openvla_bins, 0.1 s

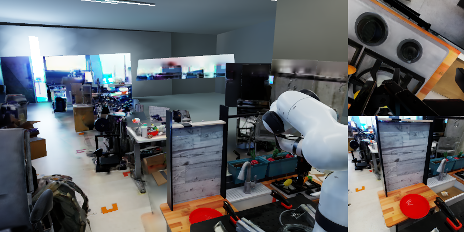R 736 413 1260, -4 97 25, -64 17 -75, 79. Camera 763, 0 -98 -22

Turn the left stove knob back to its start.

130 128 128 128 126 127 228
